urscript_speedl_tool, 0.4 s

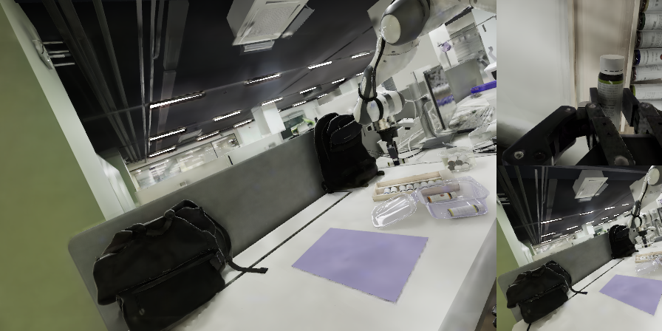R 619 309 942, -3 100 3, -63 0 -77, 23. Camera 430, -2 6 100, 92 39 0

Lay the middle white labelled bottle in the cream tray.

speedl(in_tool([0.001, 0.002, 0.001, 0.01, 0.01, -0.01]), a=5)
rq_move(254)
